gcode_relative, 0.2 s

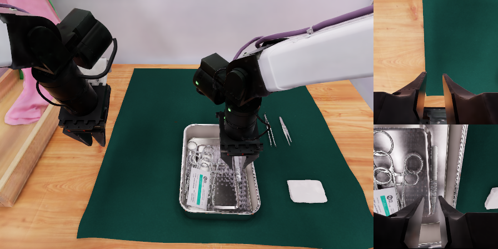R 260 -108 50, 27 -9 -96, -3 -100 8, 22. L 265 188 119, 36 0 -93, 0 -100 -1, 25. Camera -69 -10 494, 71 2 -70, 2 -100 -1

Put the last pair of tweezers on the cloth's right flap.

T1 G91 G1 X0.0 Y0.3 Z0.3 A-0.2 B-0.1 C-0.2 S22.4
T2 G91 G1 X0.0 Y0.0 Z0.0 A0.0 B0.0 C0.0 S26.3
